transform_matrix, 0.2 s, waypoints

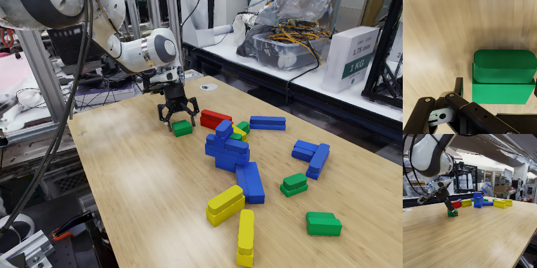R 574 288 19, -10 -41 -91, 98 -22 -1, 85. Camera 233 -405 494, 43 71 -55, 83 -55 -6
matrix: 0.193 0.976 -0.101 0.574 0.885 -0.217 -0.413 0.288 -0.425 -0.010 -0.905 0.019; gripper: 0.085

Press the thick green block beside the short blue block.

matrix: 0.192 0.976 -0.099 0.574 0.884 -0.216 -0.414 0.288 -0.426 -0.009 -0.905 0.019; gripper: 0.049
